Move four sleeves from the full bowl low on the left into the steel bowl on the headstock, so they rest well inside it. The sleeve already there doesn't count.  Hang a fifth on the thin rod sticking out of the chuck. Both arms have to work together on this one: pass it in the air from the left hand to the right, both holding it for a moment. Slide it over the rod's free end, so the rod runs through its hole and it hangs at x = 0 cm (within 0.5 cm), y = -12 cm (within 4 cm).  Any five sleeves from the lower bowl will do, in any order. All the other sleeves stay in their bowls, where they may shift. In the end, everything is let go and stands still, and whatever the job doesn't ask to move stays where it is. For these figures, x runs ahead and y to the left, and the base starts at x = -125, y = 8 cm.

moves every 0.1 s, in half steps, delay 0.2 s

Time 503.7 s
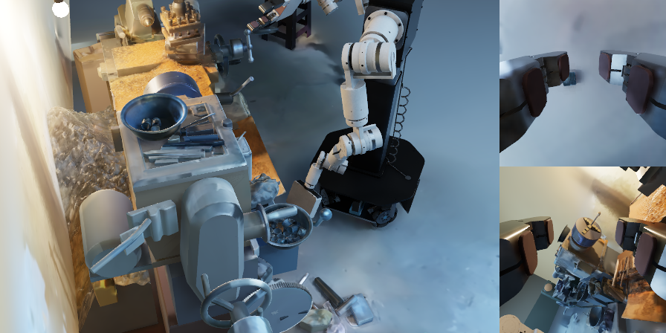C543 R513812818434492425461589525101e647842952 L551999722470593477440500580053e603884697 E510562

hold
hold
hold
hold
hold
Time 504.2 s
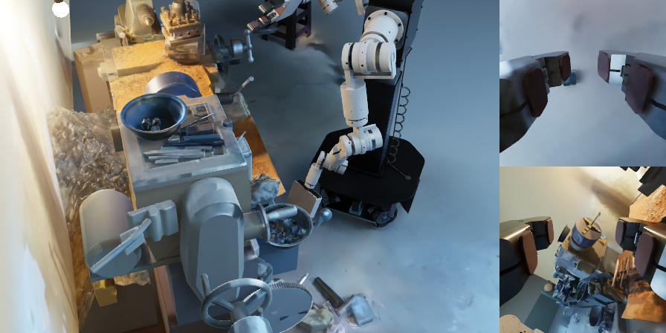C543 R513812818434492425461589525101e647842952 L551999722470593477440500580051e603884697 E510562

hold
hold
hold
hold
hold
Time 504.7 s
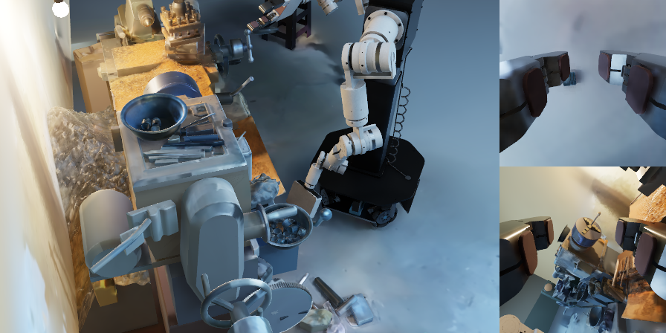C543 R513812818434492425461589525101e647842952 L551999722470593477440500580054e603884697 E510562

hold
hold
hold
hold
hold
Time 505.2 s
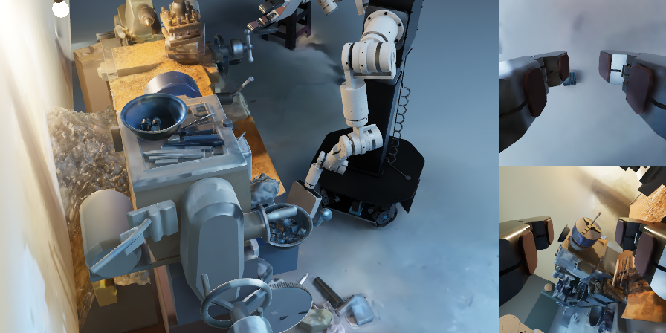C543 R513812818434492425461589525101e647842952 L551999722470593477440500580051e603884697 E510562

hold
hold
hold
hold
hold
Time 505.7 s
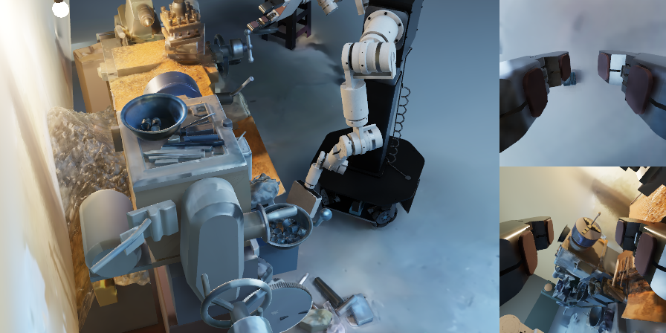C543 R513812818434492425461589525101e647842952 L551999722470593477440500580051e603884697 E510562

hold
hold
hold
hold
hold
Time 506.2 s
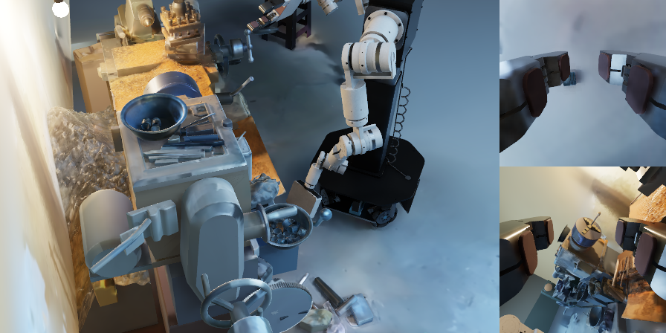C543 R513812818434492425461589525101e647842952 L551999722470593477440500580053e603884697 E510562

hold
hold
hold
hold
hold
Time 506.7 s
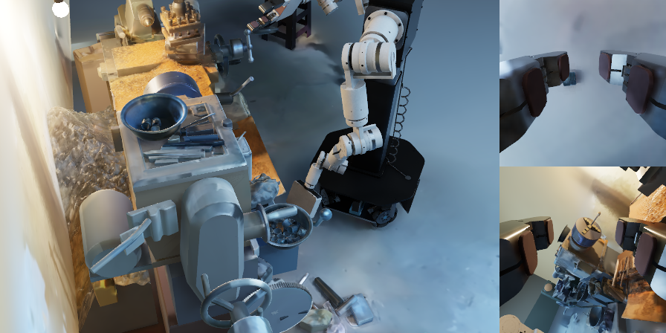C543 R513812818434492425461589525101e647842952 L551999722470593477440500580052e603884697 E510562

hold
hold
hold
hold
hold
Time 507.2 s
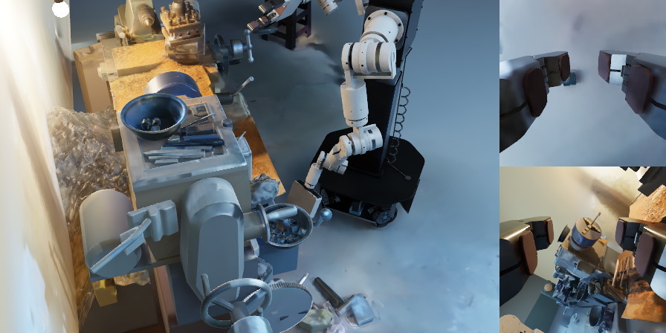C543 R513812818434492425461589525101e647842952 L551999722470593477440500580050e603884697 E510562

hold
hold
hold
hold
hold
